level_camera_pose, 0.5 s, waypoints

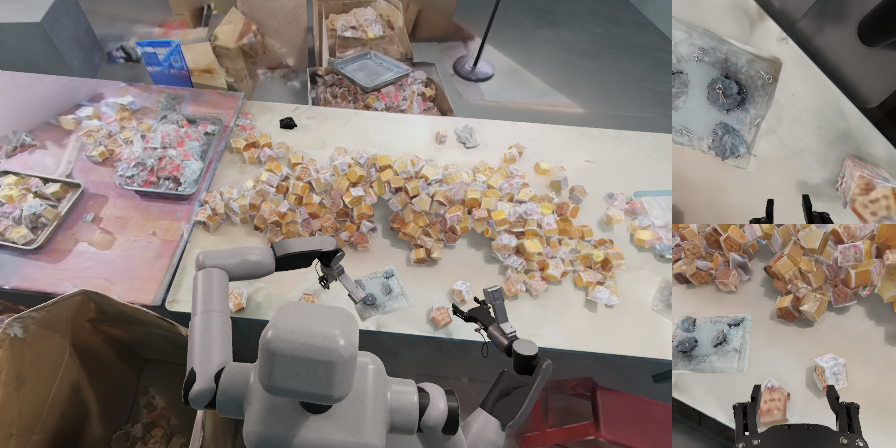R 439 1098 438, -25 58 77, 95 1 30, 70. L 12 1205 555, 4 100 9, -75 9 -66, 31. Camera 1276, 2 83 56, 100 -2 0
R610775359475558577595501530070 L503801389504600509425509434031

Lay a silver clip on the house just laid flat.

L523808383500600500402500478032
